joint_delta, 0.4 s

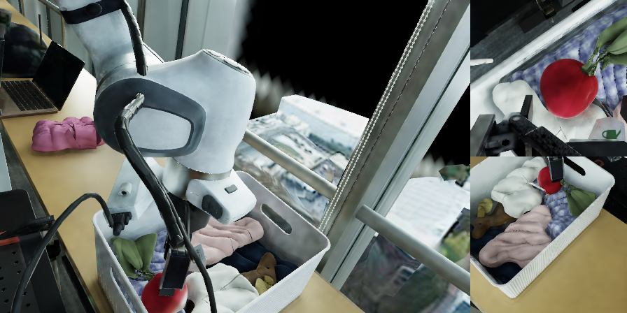R joints 1 16 -17 -133 3 142 12, 475 -136 138, -11 0 -99, 49 87 -6, 88. Camera 293 -411 554, 61 63 -48, 78 -58 22

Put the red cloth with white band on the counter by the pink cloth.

R486559515508524548476501
